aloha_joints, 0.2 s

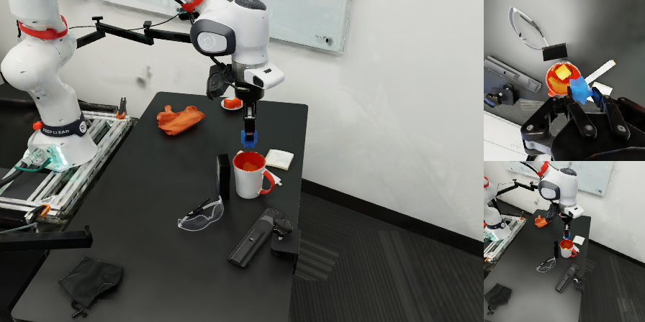R joints 2 11 -4 -120 0 131 -12, 573 -25 182, 0 -1 -100, -18 98 -1, 42. Camera 725 -924 819, -15 76 -63, 98 19 0
[0.028, 0.191, -0.071, -2.095, -0.003, 2.290, -0.217, 0.48]

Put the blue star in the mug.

[0.012, 0.208, -0.074, -2.081, 0.011, 2.291, -0.272, 0.01]
